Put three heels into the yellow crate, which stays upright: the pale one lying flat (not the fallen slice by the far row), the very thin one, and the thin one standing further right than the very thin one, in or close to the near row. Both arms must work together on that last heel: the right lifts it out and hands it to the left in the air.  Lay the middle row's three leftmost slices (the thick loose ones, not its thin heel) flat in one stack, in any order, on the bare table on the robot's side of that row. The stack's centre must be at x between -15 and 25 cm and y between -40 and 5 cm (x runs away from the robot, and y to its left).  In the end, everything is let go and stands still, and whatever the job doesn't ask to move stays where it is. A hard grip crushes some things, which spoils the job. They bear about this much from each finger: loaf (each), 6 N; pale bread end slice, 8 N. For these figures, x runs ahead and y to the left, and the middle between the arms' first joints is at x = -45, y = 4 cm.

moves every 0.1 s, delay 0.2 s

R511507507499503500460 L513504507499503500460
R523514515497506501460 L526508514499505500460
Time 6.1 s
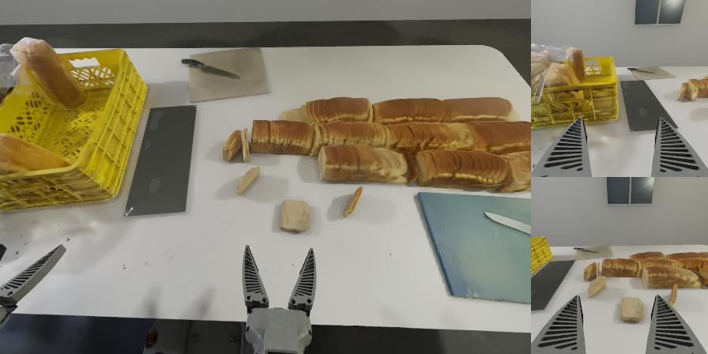C559 R502624280504537593600500496119e476576122 L369625284500538592600503499119e366572122

R529517519497508501460 L531509518499506501460
R528515521497508501461 L530509518499506501461
R528515521497508501469e504540529 L530510518498506501469
R528514521497508501492e506539531 L530510518498506501492
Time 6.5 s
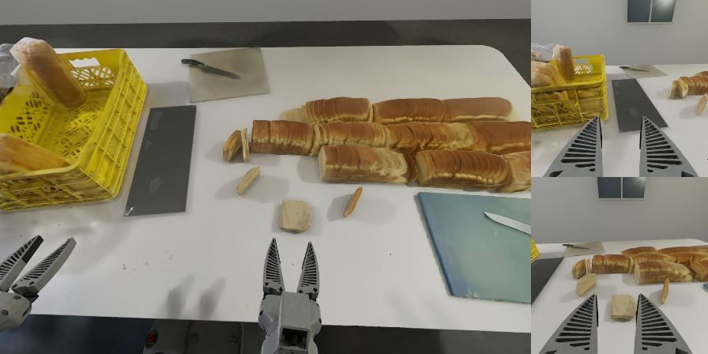C559 R512631286512541590599500487044e476587129 L381628289507540591600503491044e363580127

R527515521497508501500 L530509519499506501500
R527515521497508501500 L530509519499506501500
R527515521497507501500 L529509519499506501500
R527515521498507502500 L529509519499506501500
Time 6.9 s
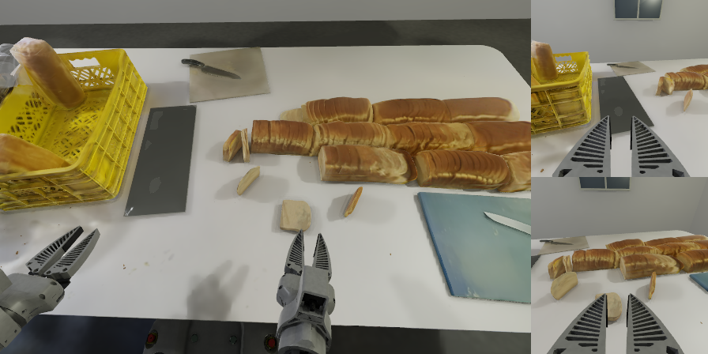C559 R523637293522546586597500476034e477601141 L394632295515542589598503483034e360593137

R527515521498508502500 L529510519499506501500
R527516521497508501500e505524539 L529509519499506501500
R527515521497508501500e507522540 L530509519499506501500
R527515521497507501500 L530509519499506501500
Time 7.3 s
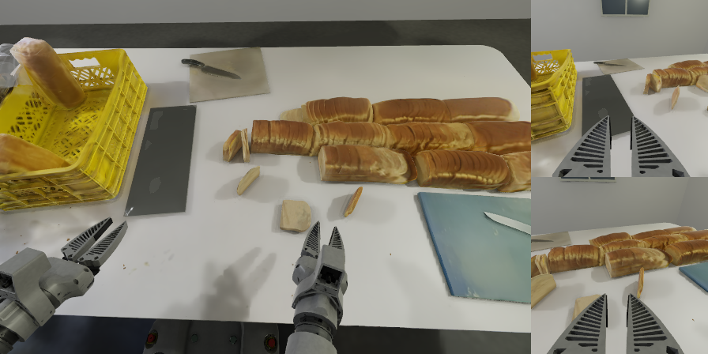C559 R535644300530550581594500465034e477611156 L407636302522544587597503475034e359604149

R526515521497507501500 L530509520498507501500
R526514521497507501500 L530509520498507501500
R524513519497507501500 L527508519499505501500
R519509515498506501500 L527508518499505501500
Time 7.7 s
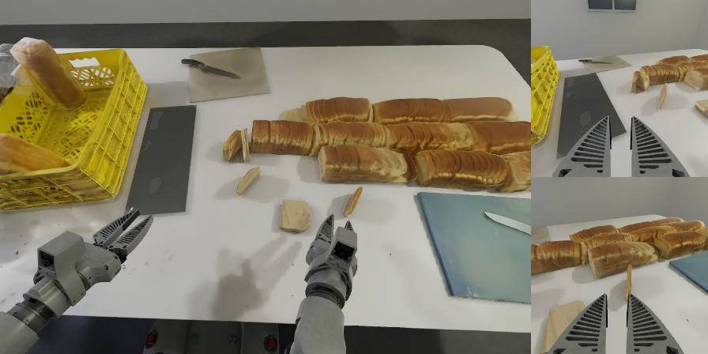C559 R545651307537555575590499456034e479618170 L420640309530547583594502466034e360612162

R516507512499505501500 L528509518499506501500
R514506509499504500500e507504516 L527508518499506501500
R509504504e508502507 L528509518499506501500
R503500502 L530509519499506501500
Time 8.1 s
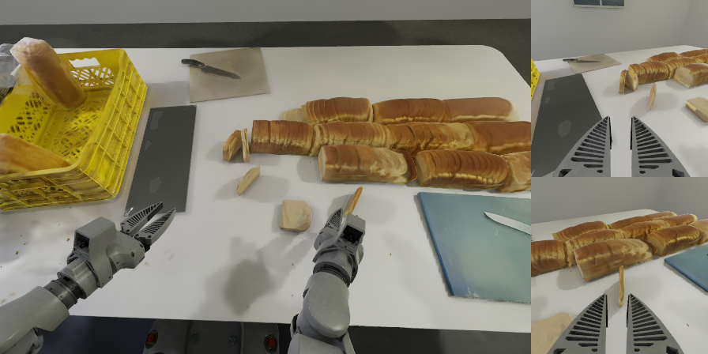C559 R552655311542557571586499450034e480620180 L432644314536548580591502458034e362618175

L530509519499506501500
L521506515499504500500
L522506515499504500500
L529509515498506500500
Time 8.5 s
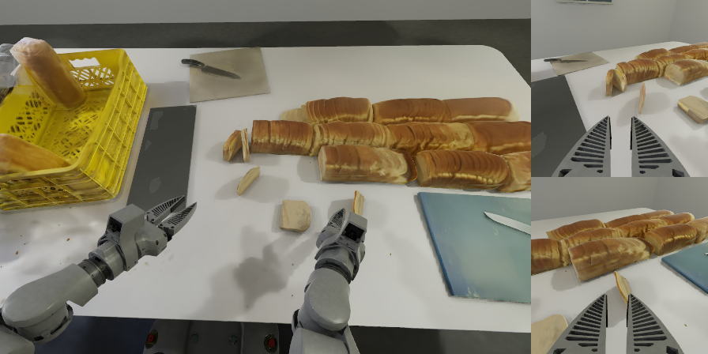C559 R553655311542557570586498450034e481621181 L443648321541550577587503452034e364621188

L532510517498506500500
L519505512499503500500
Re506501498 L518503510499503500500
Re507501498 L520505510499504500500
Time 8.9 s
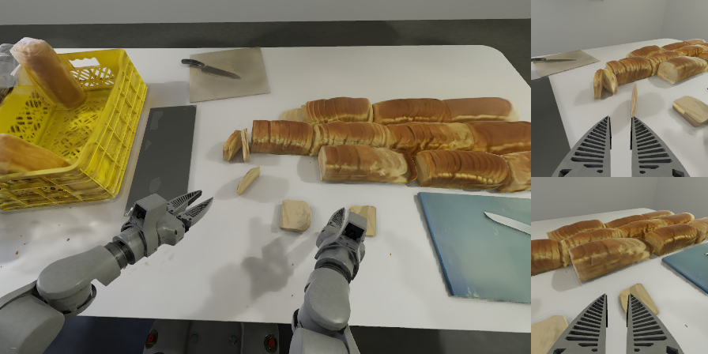C559 R553655312542557571586499450034e481621181 L453651326545551573584502446034e367622198

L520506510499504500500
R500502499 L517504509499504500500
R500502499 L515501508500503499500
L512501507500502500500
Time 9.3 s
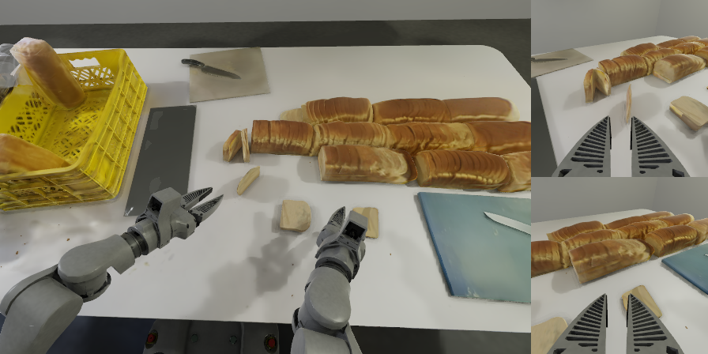C559 R553655312542557571586499449034e483621181 L460654329549553570581501442034e370622204

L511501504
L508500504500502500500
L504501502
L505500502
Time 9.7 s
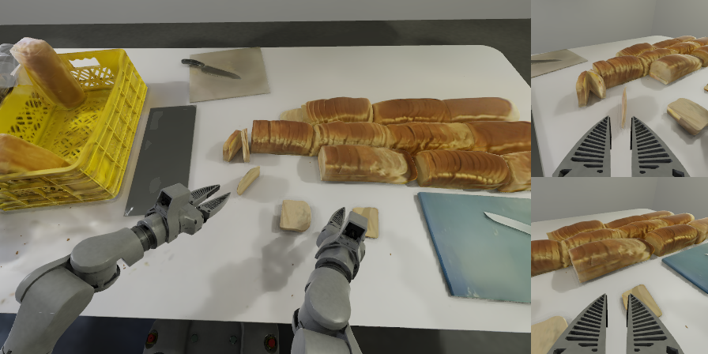C559 R553655312542557571586499450034e483621181 L463654331550553568580501440034e371621208

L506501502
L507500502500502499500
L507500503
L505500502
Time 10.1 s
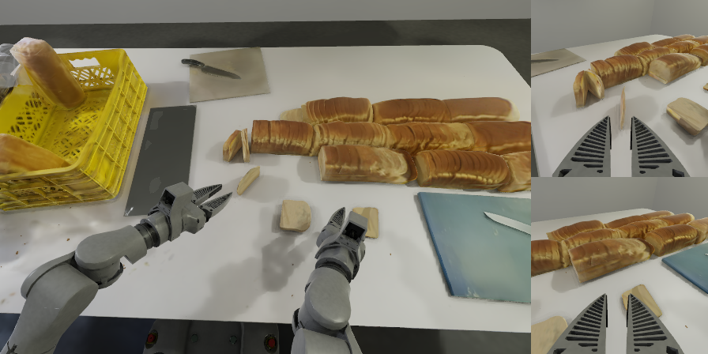C559 R553655312542557571586499449034e483621180 L465655332551553568579501439034e371621209

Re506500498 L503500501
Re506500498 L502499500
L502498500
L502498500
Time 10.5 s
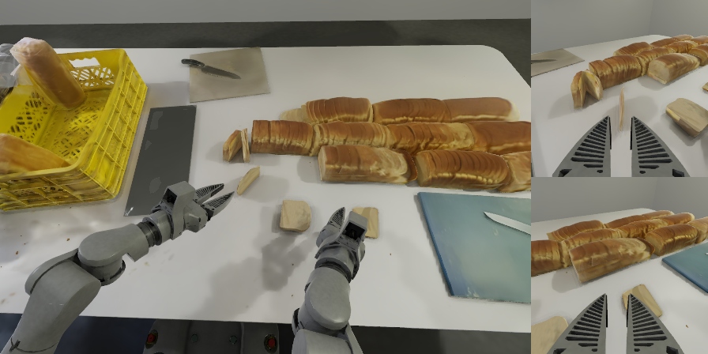C559 R553655312542557571586499449034e484621180 L466655332551553567579501439034e371621210

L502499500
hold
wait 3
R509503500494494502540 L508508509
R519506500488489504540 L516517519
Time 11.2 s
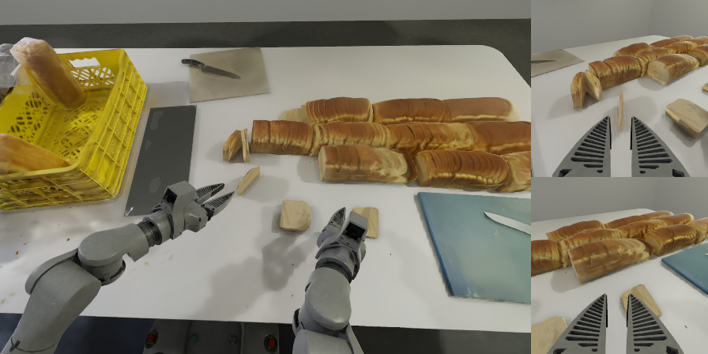C559 R553655312542557571586499449034e488621182 L466655332552553567579501439034e372621211

R525504503486487504540 L517518523
R523503505487488504540 L515516523
R523504503489489503534 L513513520
R530507499488490501517e582469508 L511511518
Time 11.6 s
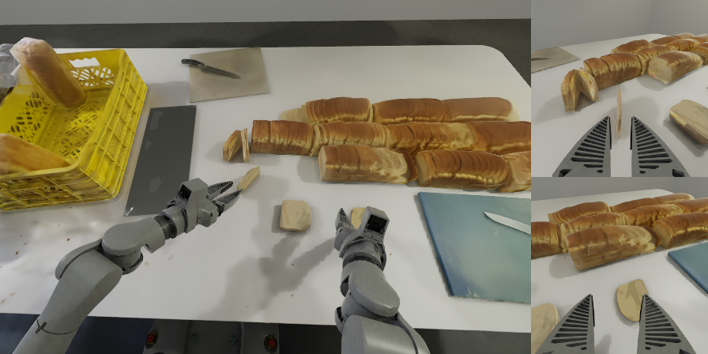C559 R558659312525571566593500464097e506619190 L473662339552553567579501438034e376620216

R533510497488491500505e569465510 L511510518
R529513499489491501500 L511511518
R520510500491493501500 L507506512500499500495
R517504501494495500500 L502501505500499500495
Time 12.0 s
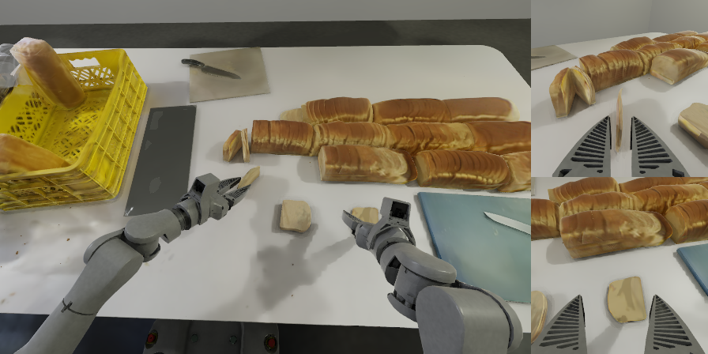C559 R567665311513582556598500478113e532610194 L478667346552553567579501438034e380618222

R509500503498497500500e524478499 L499499502500500500492
R507498502e518483494 L498500501500500501492
R506500498 L498501501500500501492
R502501498 L498502500500500500492
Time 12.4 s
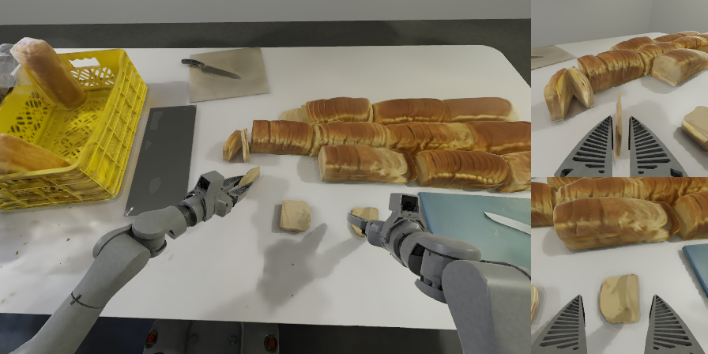C559 R571665312510584553599500483113e542602195 L479667347552553567579501438023e381618224

Re510490496 L498502500500500500492
Re512486495 L499501501500500500492
R504500499 L499501501500500500494
L500500501500500500495
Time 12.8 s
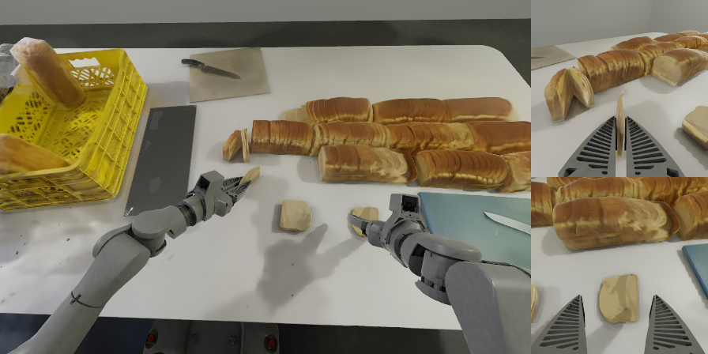C559 R571666312510584553599499483113e545599193 L479667347552553567579501438011e381618224

Re511487496 L500499501500500500495
Re513483495 L500499501500500500495
R503500499
hold
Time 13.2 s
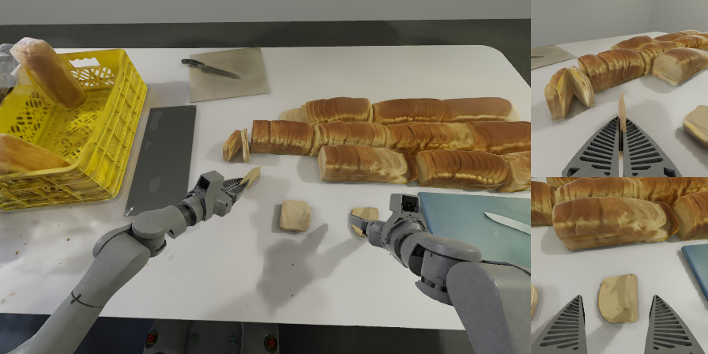C559 R571665312510584553599499483113e547596192 L479668347552553567579501438001e381618224

L498487497
Re510486497 L496475495
Re511485497 L491467495502498499506
R503500499 L486467496503496498500
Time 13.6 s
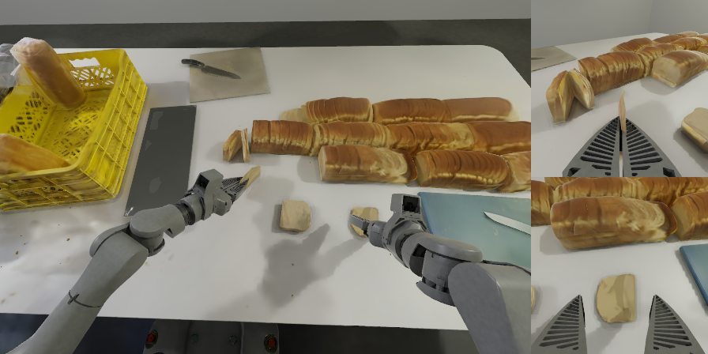C559 R570666312509584553599500483113e549594191 L478662347553553567579500438000e380618223

L485470496503496498500e493504489
L490483497502497500500e494502495
L492486498502497500500
Re506490499 L492485498502497499500
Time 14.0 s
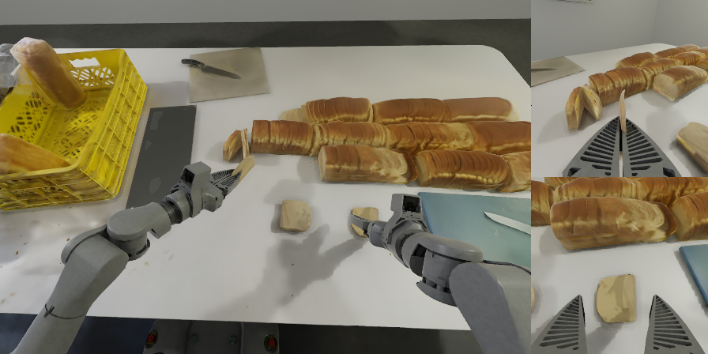C559 R571666311510584553599499483113e551591190 L474650346551548571581501442000e379619220

Re506490499 L492485498502497498500
L492488498502498499500
L493491498501498499500
L495496499
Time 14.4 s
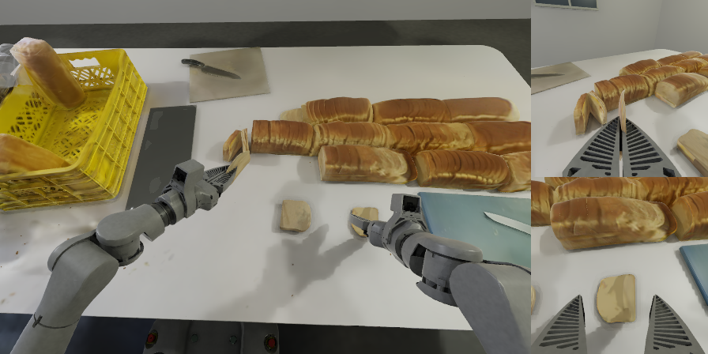C559 R571666311510584553599499483113e552589190 L472644345550545574583501444000e378620218

L495497500
L495496500501499500500
L496495500
L496495500501498500500
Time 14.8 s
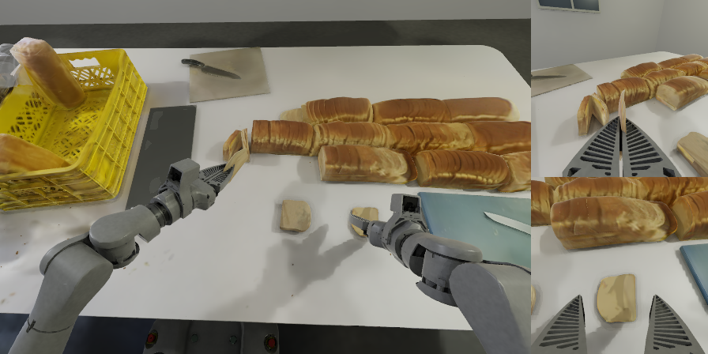C559 R571666311510584553599499483113e552589190 L470642345549544575584500445000e378620216

Re503494500 L495494501
Re503494500 L495495500501498500500
L496497500
L497499500
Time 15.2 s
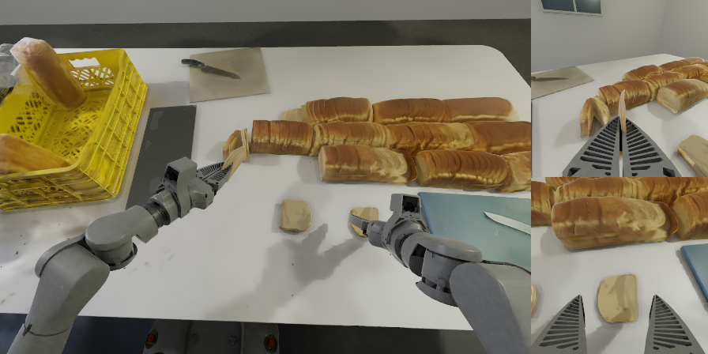C559 R571666311510584553599499483113e552588189 L469640345548543576584500446000e378620216

L498499501
L498499501
L498500501
L499500500
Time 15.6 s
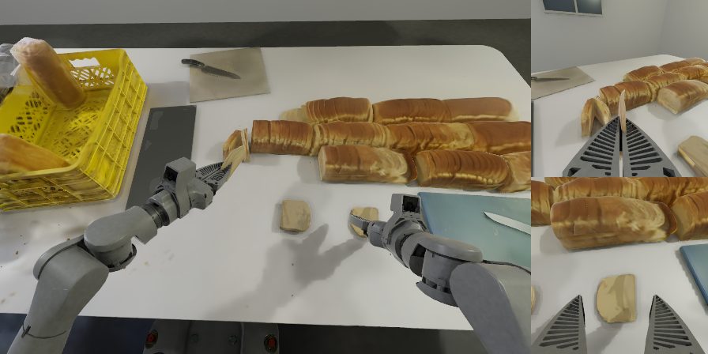C559 R571666311510584553599499483113e553588189 L469639345548543577585500447000e378620215

hold
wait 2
R501508507 L487496506501498500500
R501517514 L473492512501496499500
R504515521 L466491515501494499500
